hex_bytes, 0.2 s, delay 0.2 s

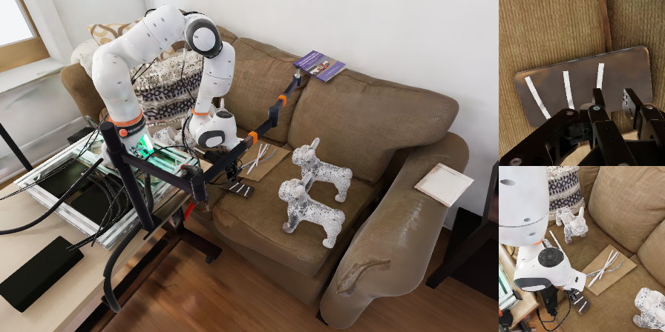R -82 1056 965, 4 99 -10, -74 10 67, 25. Camera 1138, 0 71 70, 100 0 0

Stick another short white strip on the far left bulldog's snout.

80A7F68317F580681EB9E
